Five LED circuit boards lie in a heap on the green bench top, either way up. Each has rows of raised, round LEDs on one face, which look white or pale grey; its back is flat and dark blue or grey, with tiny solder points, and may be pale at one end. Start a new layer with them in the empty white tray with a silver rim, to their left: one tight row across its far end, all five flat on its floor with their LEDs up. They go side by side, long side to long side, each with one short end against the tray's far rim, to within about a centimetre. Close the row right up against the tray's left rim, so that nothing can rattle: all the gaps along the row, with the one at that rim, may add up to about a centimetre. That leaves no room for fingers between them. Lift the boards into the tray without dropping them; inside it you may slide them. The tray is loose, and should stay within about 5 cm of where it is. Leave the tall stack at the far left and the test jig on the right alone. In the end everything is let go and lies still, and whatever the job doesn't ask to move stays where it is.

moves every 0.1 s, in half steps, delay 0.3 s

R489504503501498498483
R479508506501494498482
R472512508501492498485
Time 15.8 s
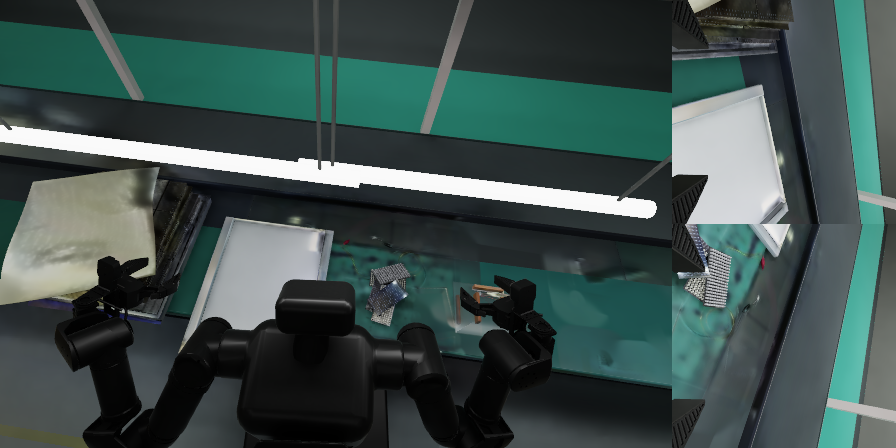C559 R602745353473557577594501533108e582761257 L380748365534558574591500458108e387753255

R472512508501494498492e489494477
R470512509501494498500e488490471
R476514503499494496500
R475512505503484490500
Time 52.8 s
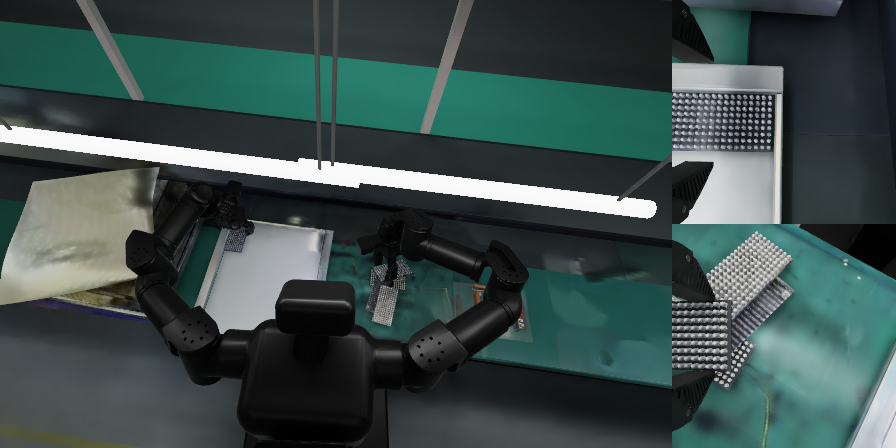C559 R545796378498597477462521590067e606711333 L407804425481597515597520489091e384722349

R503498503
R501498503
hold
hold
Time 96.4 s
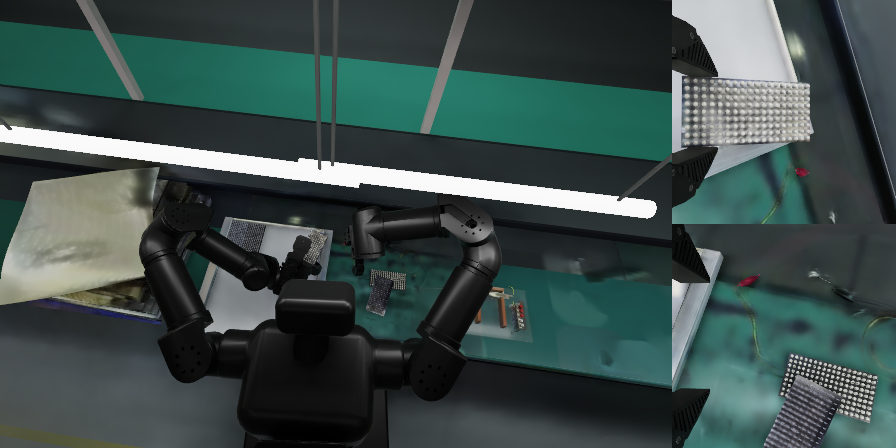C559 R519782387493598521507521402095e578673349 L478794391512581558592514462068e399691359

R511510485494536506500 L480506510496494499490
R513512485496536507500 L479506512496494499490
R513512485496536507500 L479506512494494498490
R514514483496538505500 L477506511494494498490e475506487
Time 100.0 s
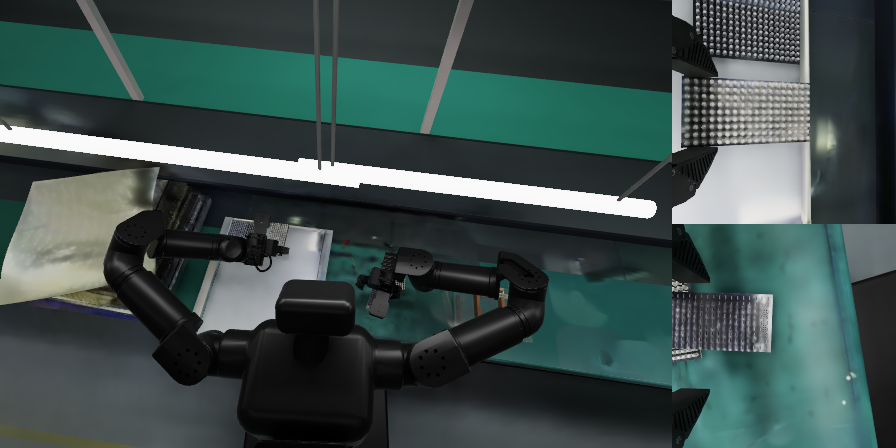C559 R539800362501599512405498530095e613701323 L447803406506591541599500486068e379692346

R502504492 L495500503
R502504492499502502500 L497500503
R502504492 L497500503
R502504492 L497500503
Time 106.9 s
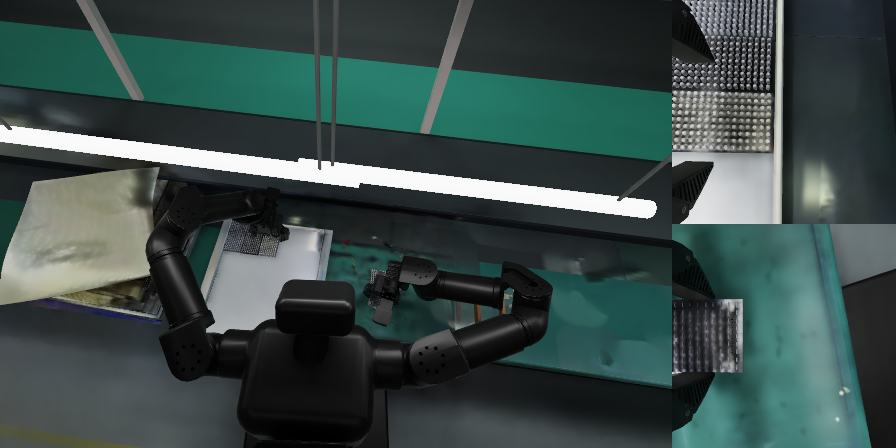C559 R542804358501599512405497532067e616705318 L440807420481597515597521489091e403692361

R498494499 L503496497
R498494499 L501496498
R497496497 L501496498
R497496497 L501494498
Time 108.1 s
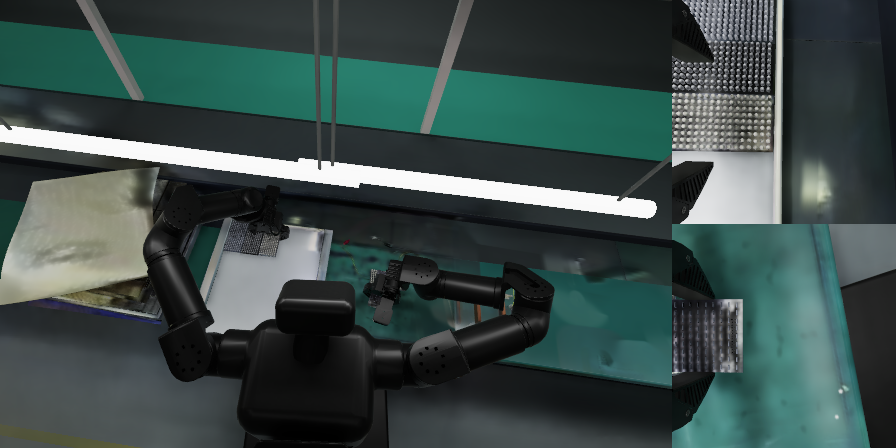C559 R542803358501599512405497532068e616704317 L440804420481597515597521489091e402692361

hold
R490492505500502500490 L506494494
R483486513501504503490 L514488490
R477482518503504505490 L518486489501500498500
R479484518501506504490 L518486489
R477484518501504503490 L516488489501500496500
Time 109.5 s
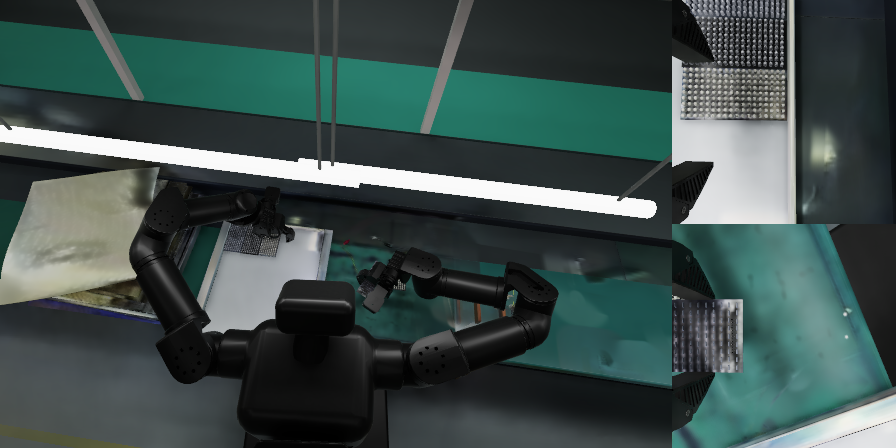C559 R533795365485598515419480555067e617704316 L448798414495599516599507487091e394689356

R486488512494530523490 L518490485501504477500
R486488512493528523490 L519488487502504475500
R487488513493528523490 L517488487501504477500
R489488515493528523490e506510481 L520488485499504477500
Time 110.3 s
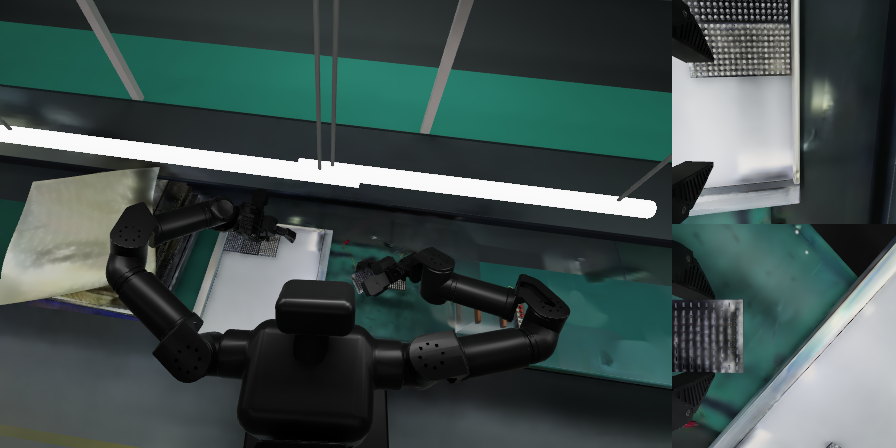C559 R526790369460590518458465583067e619705308 L456792409529594517595474481091e379694347

R489490515486526523490 L520490485501504477500e476526477
R489490513486526523490 L517490487501502477500e478528478
R488488517486526523490 L518490485499502477500
R487488515484524522490 L517490487499504477500
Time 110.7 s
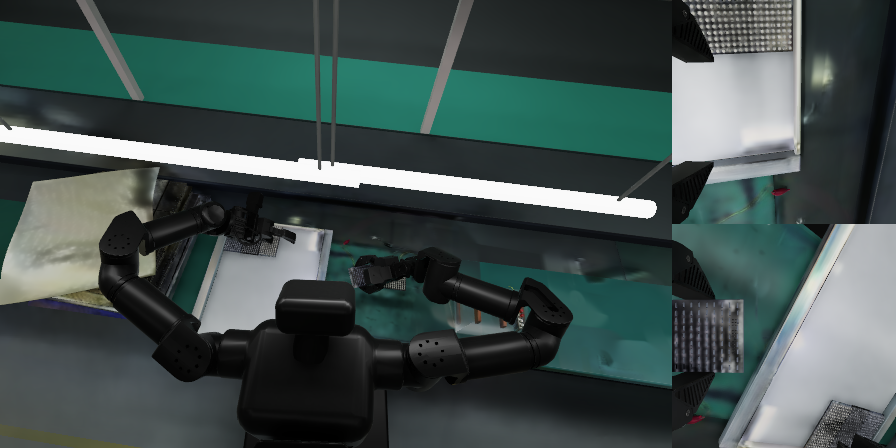C559 R522787372449584519481467592067e620706305 L459790407545588517588459478091e374697342

R487488515484522524490 L516488489501504477500
R487488515484522524490 L516490489501502477500
R489490515482522523490 L517490487501502477500
R489490515480522523490 L517490487501504477500
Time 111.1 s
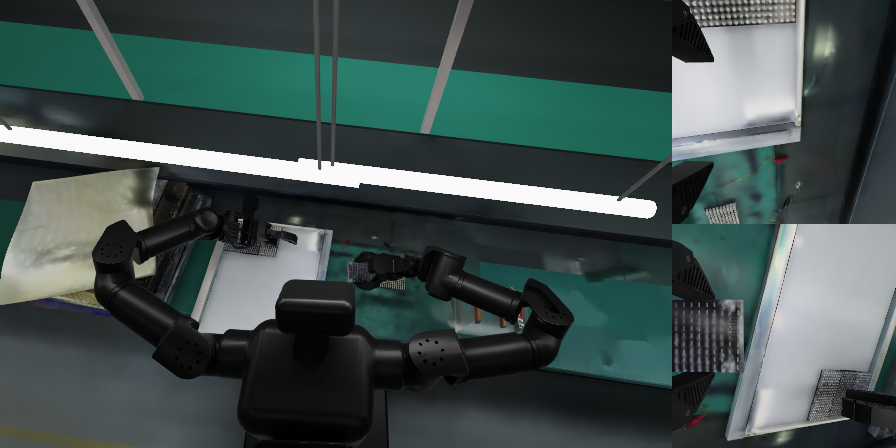C559 R519784374438576520503476597067e620706305 L463787404560579516580445476091e371701338

R489492515480520523490 L517490487501504477500
R485490514480518523490 L516490489501504477500
R485490514479518525490 L514490488501502477500
R485490514479518525490 L514490490501502477500e493524489
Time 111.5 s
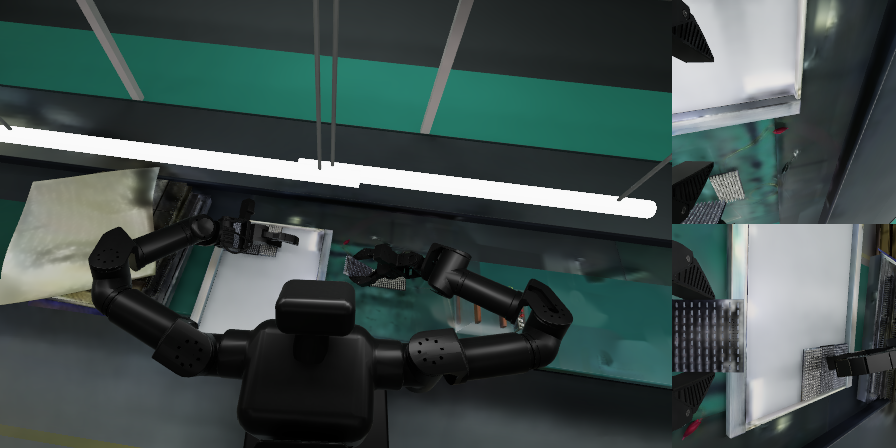C559 R516781377429567521521492598067e620706305 L467784401572568515569432473091e369704335

R487492513477518524490 L515492486501504477500
R486492510475516524490 L514492488501504477500
R486494512475514524490 L514492490501502477500
R486494512475514524490 L514492490501502477500
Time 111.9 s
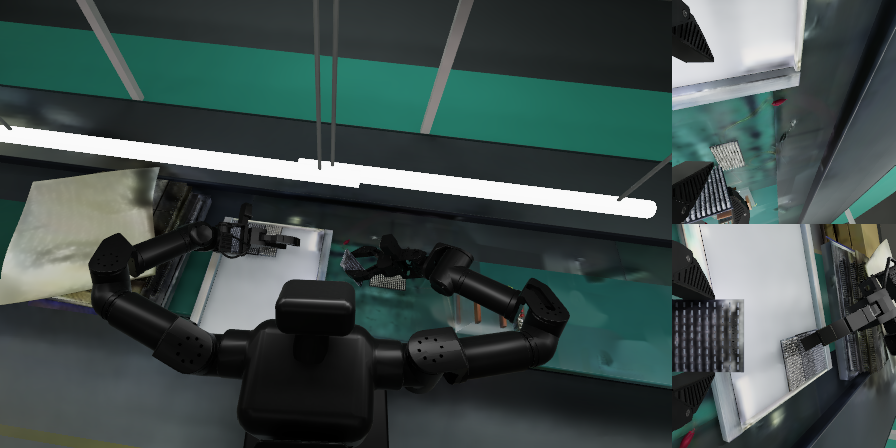C559 R513778380420557521533511594067e620707306 L470781399583554513555422471091e367707334

R486494510474512523490 L514492488499504477500
R485492508474512523490 L514492488499504479500
R484492510474510523490e492522510 L517494487501504479500
R484492510473510525490e492524510 L517492487501504477500
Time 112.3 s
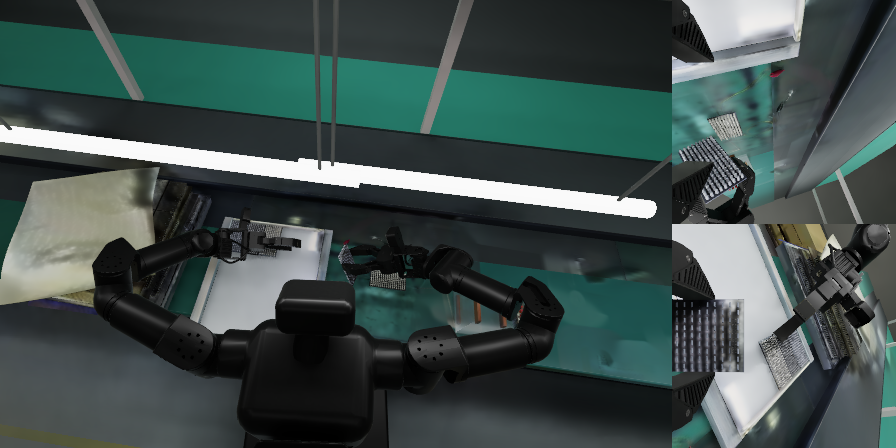C559 R510775382413546521539533586067e619709308 L474778396591539511540414469091e367711333

R486492512473510525490 L517494487501504477500
R484494511471508524490 L515494486501502479500e508528502
R483490513472506522490 L518492485501504479500e508530502
R484490511472506522490 L517490487501504477500
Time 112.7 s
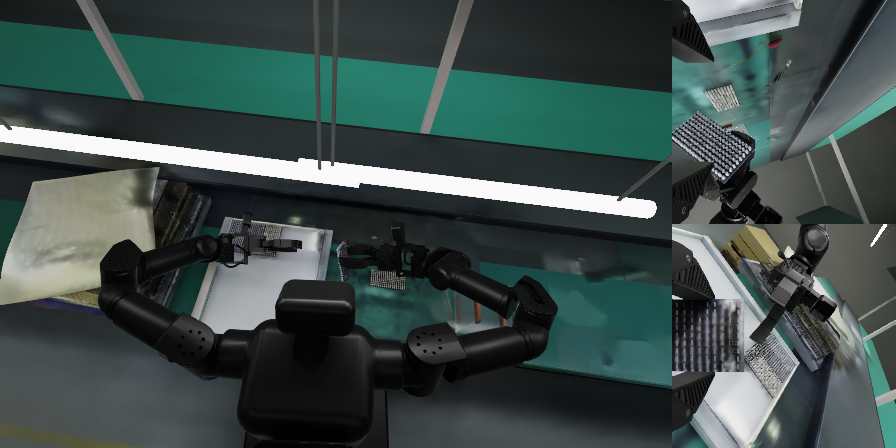C559 R507772384408534520537556574067e618712311 L477775394597523509525409467091e369714334

R486490512473504525490 L516490489501504477500
R484492510471504524490 L517492487501504477500
R484494511472502522490 L517494487501502479500
R484492510475500519490 L515496486501502484500
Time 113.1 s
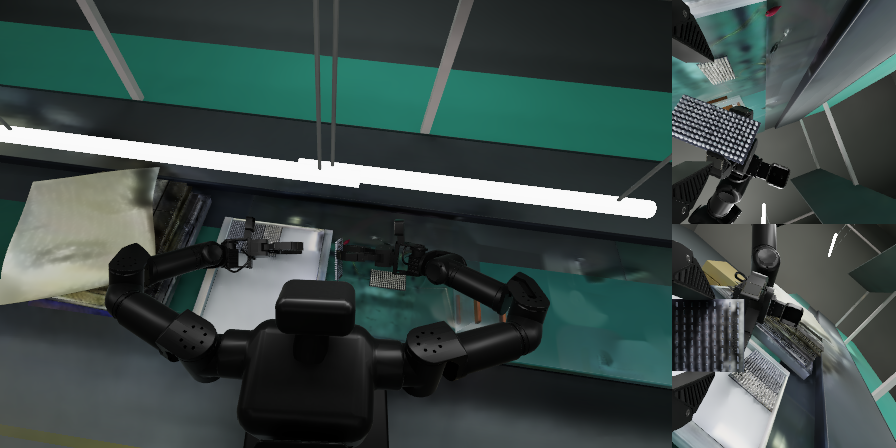C559 R504769387404521519529575560067e616715314 L480772391600507506509406466091e371719336

R489496509483500513490 L511496491501502490500
R491494508491500508490e492516506 L510496495
R489494507494500504490 L510494495
R489492509494500504490 L511494491499502497500
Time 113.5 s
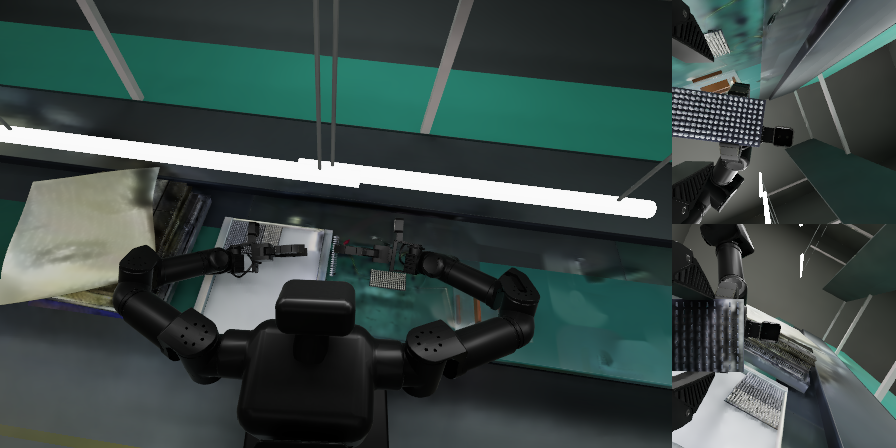C559 R501767389402510518517588544067e613717319 L483770389600494505496406466091e373723337

R489496507494500504490 L509494492
R491496508495500503490 L509494492
R492496506495500503490 L509494492501500498500
R492494506 L508496494
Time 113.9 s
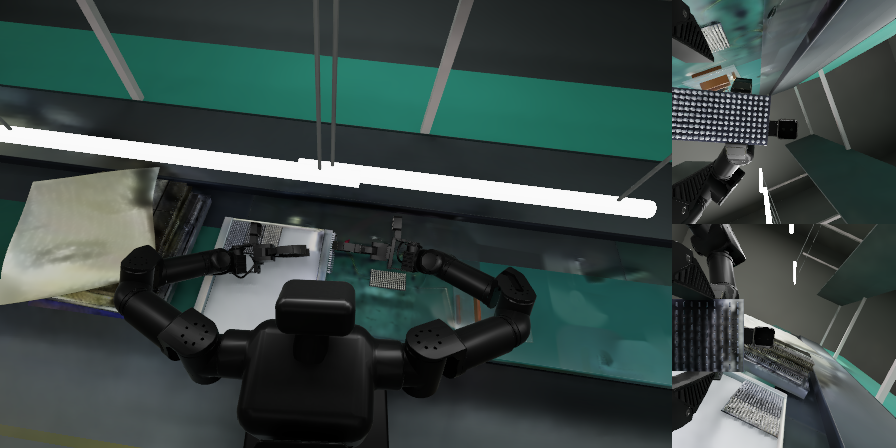C559 R499766391402507517514591540067e612719320 L485769388600492504494406466091e373723338

R492494506497500503490 L506498496501500498500
R492494506 L504498495
R492496504497500503490 L503496497
R495496503 L506496496
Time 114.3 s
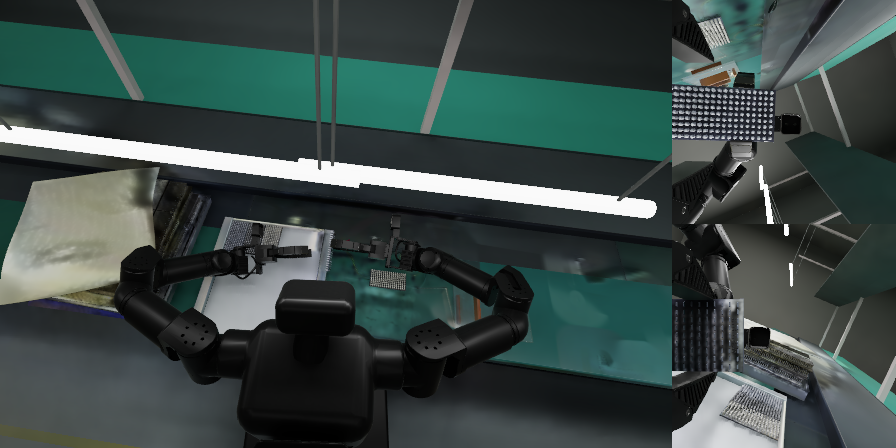C559 R498765392402506518512592538067e611720321 L486768386600491504493406465091e373723338

R495498503 L505498497501500498500
R495498503497498501490
R494496504 L503498497
R496494505 L505498497
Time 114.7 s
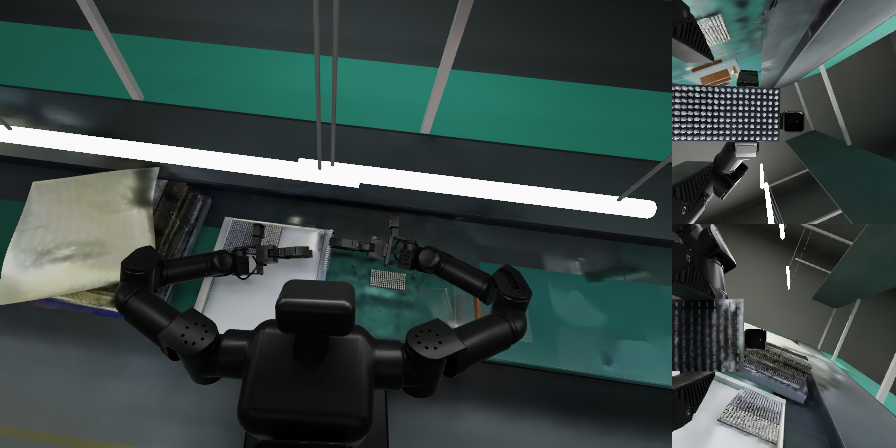C559 R497764392402504518511593536067e610720322 L487768386600491503493407465091e373724337

R495496503497500501490 L505498497
R497498503
R497498503 L503498497
R497498503 L503498497
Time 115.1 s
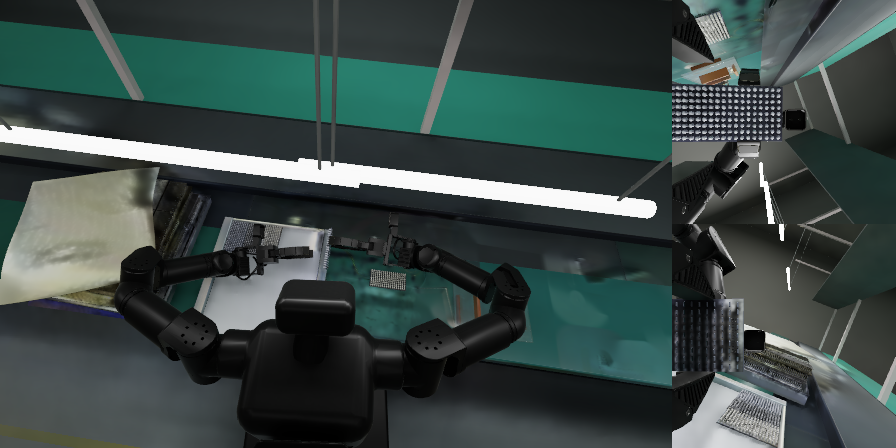C559 R496763393402504517510593535067e610720323 L487767385599490504492407465091e373724337

R495498503 L503498497
R495496503 L503498499
R494496504 L503498499
R494496504 L503498499
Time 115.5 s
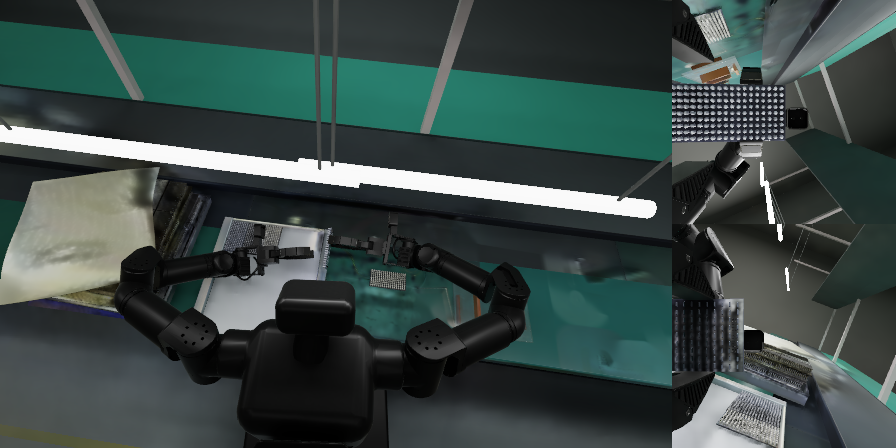C559 R496763393402504517510593534067e610720323 L488767385599490503492407465091e373724337

R495498503
hold
hold
hold
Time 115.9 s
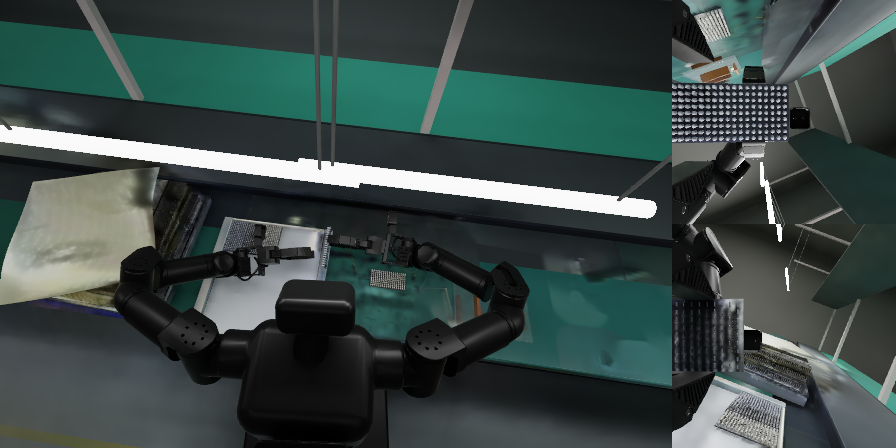C559 R495762394402504517510593534067e609720324 L489767384599490503492407465091e373724337

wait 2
L511500497499500497492
L525498495499500497492
L534498492500500500493
L532496492
L532498492
L532498492
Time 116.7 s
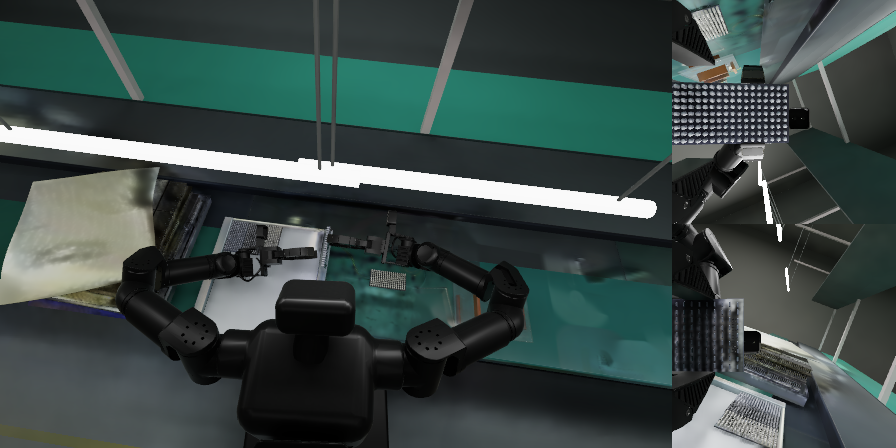C559 R495762394402504517510593534067e609720324 L491766384599489504492407465085e374724338

L521498492
L510498495498502499474
L503500497498502499474
L503500497500502500478
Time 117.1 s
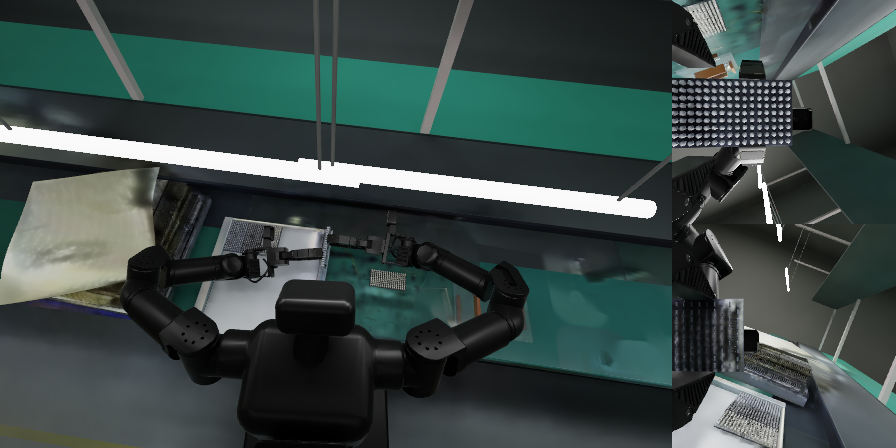C559 R495762394402504517510593534067e609720324 L497766383599490504492407465083e376726340

L503500499500500500490
L503500499500500500489
L503500499500500500490
R501500498500500500528
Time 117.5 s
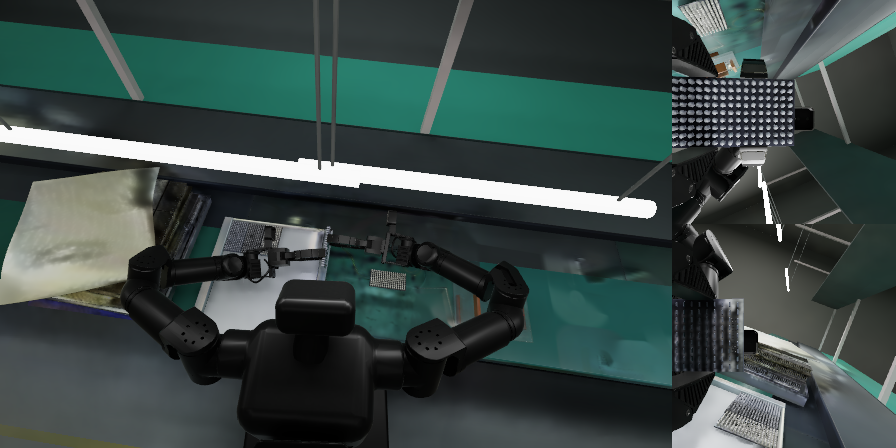C559 R494762394402504517510593534067e609720324 L497766383599490504492406466068e376726340

R501500498500500500528
R501502498500500500523
R502502501500500500510
hold
hold
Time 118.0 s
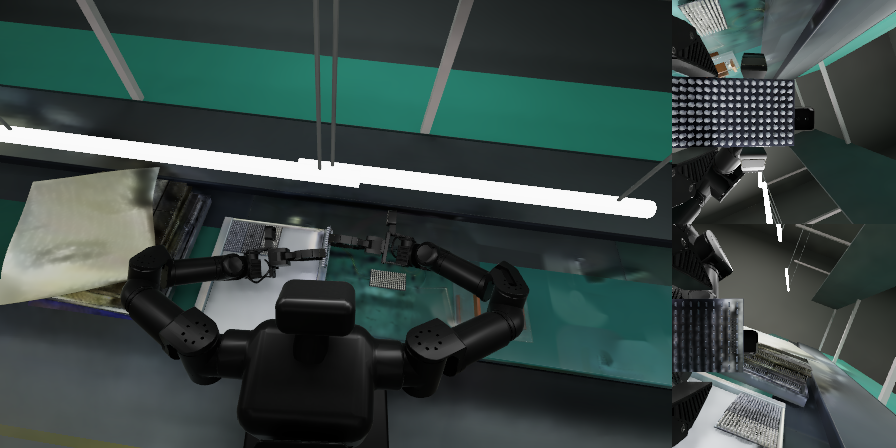C559 R494762394401504517509593534089e609720324 L498766383599490504492406466068e376726340

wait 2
R511504497503500497500 L490502505
R523506495504500493500 L479506508
R529508495504500493500 L472510510501500503490
R529508495504500493500 L471510512
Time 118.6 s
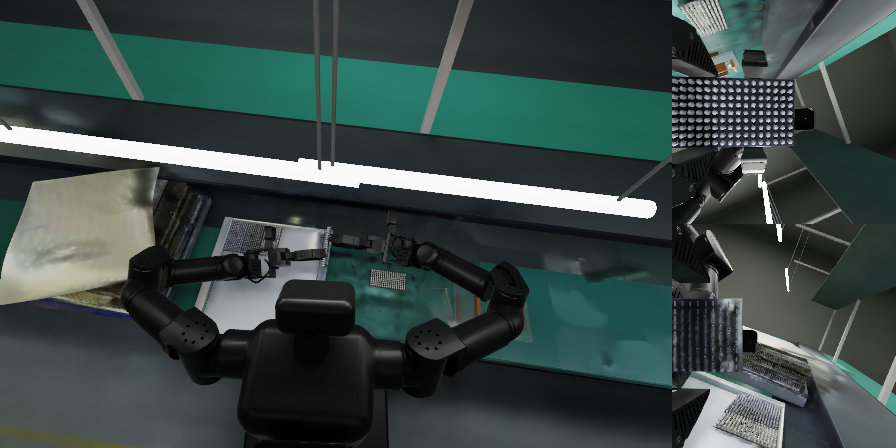C559 R495762394402504517510593535095e609720324 L498766383599489504491406466068e376726340

R528508492503500490500 L473506512501500504490
R525506494502500492500 L475508511e490502486
R523510495508498484500 L477510511501496511490e485498482
R521516492513498475500 L478516516499494516490
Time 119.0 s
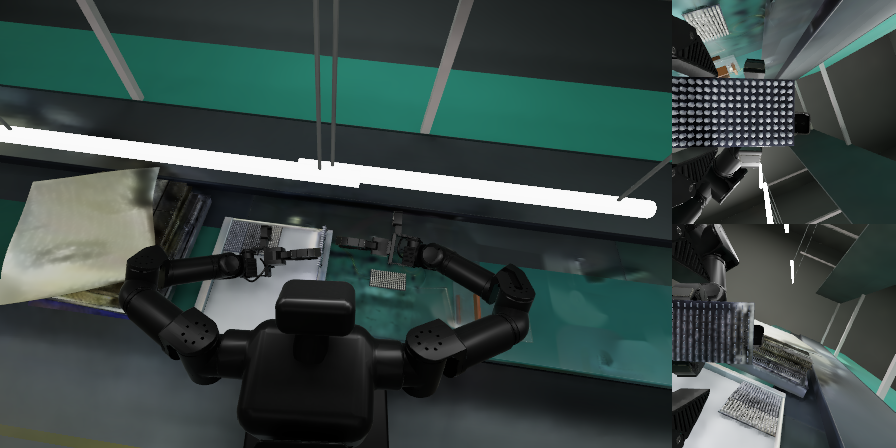C559 R500764393402509517515591538095e612718321 L493767384599491504492406466068e375725339

R523512495516496471500 L479512514499494521490
R521512494516496471500 L480512515500494525490
R520512496516494471500 L481512513499494527490
R521514494516492471500 L483512513499496527490
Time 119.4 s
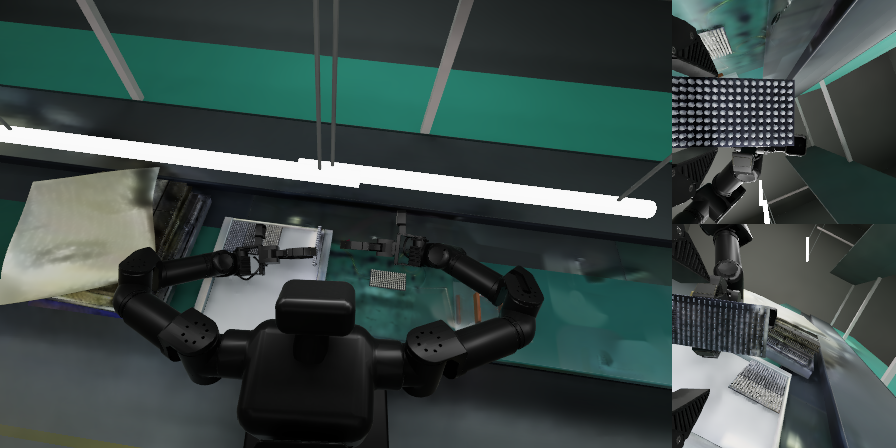C559 R505768392404521517527586543095e614715318 L489771387600500507502406466068e372723336

R520514498516492471500 L483512513499496527490
R520512496514492471500 L485512514502494526490
R518512495514492471500 L485512514502494526490
R520514498515490473500e501498498 L486512512499494527490
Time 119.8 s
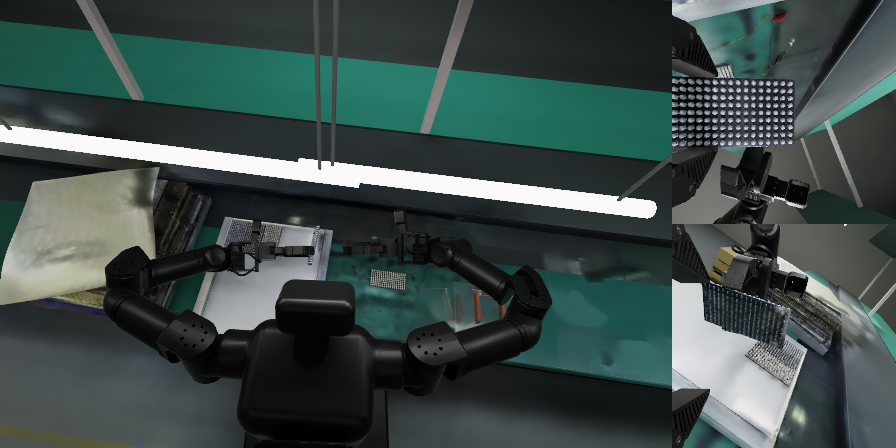C559 R510772391410540516542574554095e615712317 L485775389597520510523408467068e369719333

R518514495513488473500e499500504 L484510516499494527490
R518518495511488472500 L484510516500496525490e496496494
R515516494511486472500 L484512516500496525490e497498497
R514514496511486472500 L484512516500494525490
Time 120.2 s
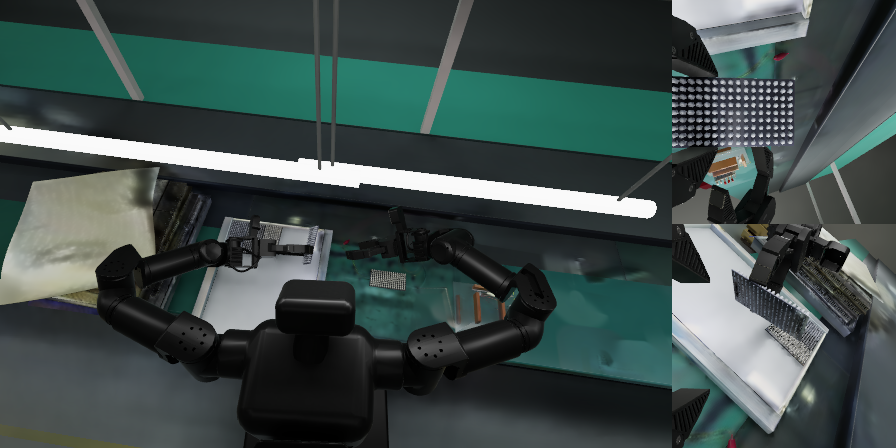C559 R514776390419556515552558563095e616710317 L482779392591540515542415469068e367715332

R514514496511486472500 L486512512500494525490
R515516494511486472500 L487510515500496525490
R516516495509484471500 L487512513499496527490
R515516494507482471500 L489512515499496527490
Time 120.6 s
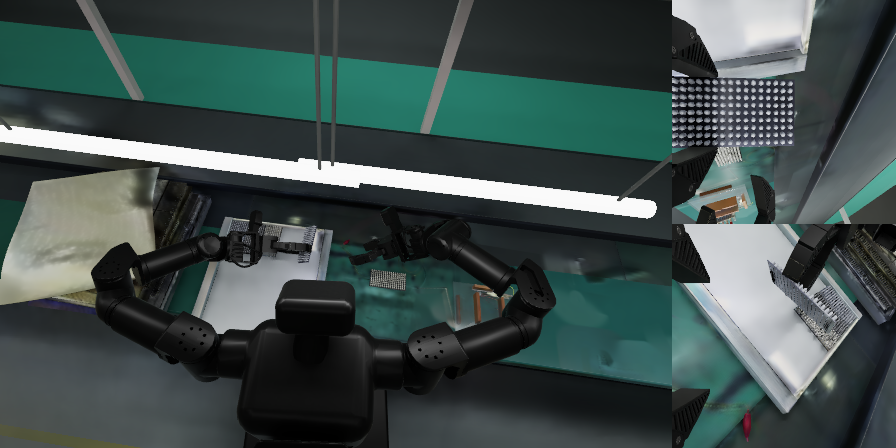C559 R519781389431571513556542571095e615709319 L479783395580557518559425472068e367714332

R515516494507482473500 L489512513499496527490
R515518494507482473500 L489512515499496527490
R517520493507482473500 L489514513500496525490
R515518494505480472500e479504533 L487516513500496525490e516502522
